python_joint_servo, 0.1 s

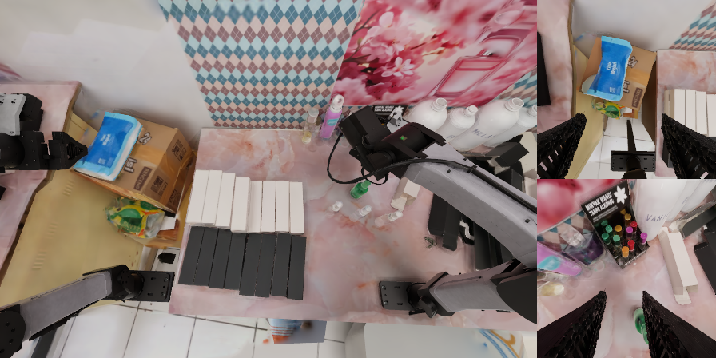R joints 35 101 84 -58 37 67, 365 -269 166, 51 -38 -77, -61 -79 -2, 45. L joints 13 76 99 -84 6 10, 274 445 314, 49 1 -87, 1 -100 0, 94. Camera 67 -3 705, 36 3 -93, 3 -100 -2
right.servo_j([0.611, 1.756, 1.473, -1.019, 0.645, 1.169])
right.gripper.move(0.045)
left.servo_j([0.219, 1.331, 1.734, -1.466, 0.107, 0.174])
left.gripper.move(0.094)

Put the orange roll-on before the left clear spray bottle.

right.servo_j([0.495, 1.860, 1.640, -1.138, 0.480, 1.138])
right.gripper.move(0.046)
